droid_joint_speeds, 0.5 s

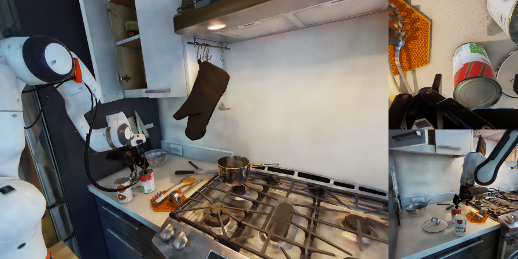R joints 10 9 14 -137 -20 161 31, 510 238 134, 25 4 -97, -18 98 -1, 88. Camera -9 -575 573, 75 61 -25, 61 -79 -9

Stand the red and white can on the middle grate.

[0.05, 0.23, -0.07, 0.20, -0.10, 0.02, 0.06, 0.00]
